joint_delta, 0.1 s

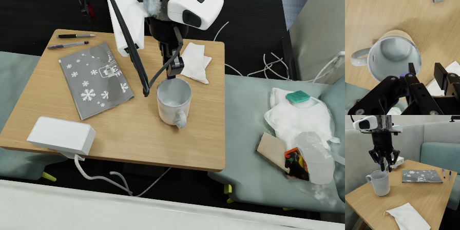R joints 35 35 -15 -105 10 140 -91, 599 237 158, 0 -1 -100, -96 -27 1, 33. Camera 929 244 552, -46 0 -89, 0 100 0

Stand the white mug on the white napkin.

R490539511510514532493501
